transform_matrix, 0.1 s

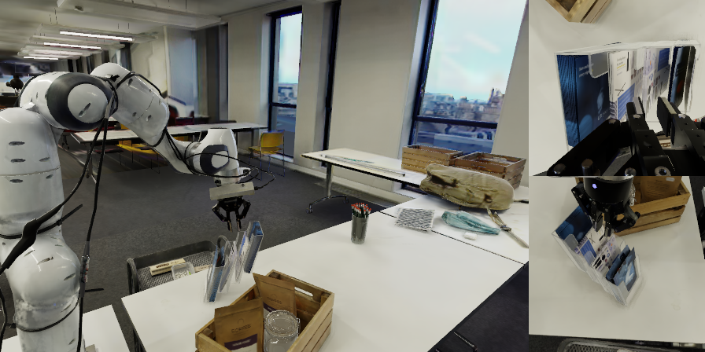R 538 145 257, 13 -6 -99, -89 44 -14, 21. Camera 31 -725 715, 56 78 -26, 82 -58 3
matrix: -0.442 -0.888 0.127 0.538 -0.897 0.438 -0.057 0.145 -0.005 -0.139 -0.990 0.257; gripper: 0.021

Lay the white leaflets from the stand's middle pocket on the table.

matrix: -0.442 -0.888 0.125 0.542 -0.897 0.438 -0.057 0.147 -0.004 -0.137 -0.991 0.238; gripper: 0.022
